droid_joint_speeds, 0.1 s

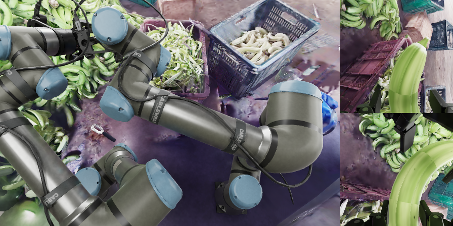R joints -17 -95 -76 -71 58 -48, 439 212 507, 62 27 -74, 68 29 68, 42. L joints -43 -55 -107 -86 40 -17, 445 285 515, 74 -34 -58, 44 -40 80, 65. Camera -120 -5 1027, 48 0 -88, 4 -100 2

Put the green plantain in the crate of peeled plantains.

[0.00, 0.00, 0.00, 0.00, 0.00, 0.00, 0.98, 0.13, 0.04, 0.08, -0.28, -0.04, 0.20, 0.25]
